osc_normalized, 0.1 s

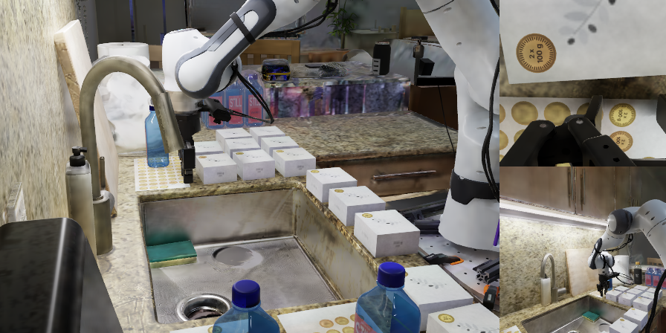R 510 -417 18, -1 0 -100, 18 98 -1, 40. Camera 875 772 459, -39 -87 -32, -91 41 0

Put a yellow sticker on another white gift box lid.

[0.003, -0.001, 0.003, 0.000, 0.000, 0.000, 0.05]
